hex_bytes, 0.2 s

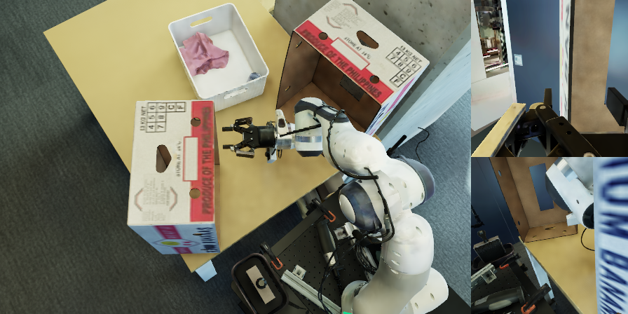R -28 1249 546, -100 -1 -3, 3 -1 -100, 60. Camera 1509, 1 93 36, 100 -1 0

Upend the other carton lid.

8017F194E80080080052D
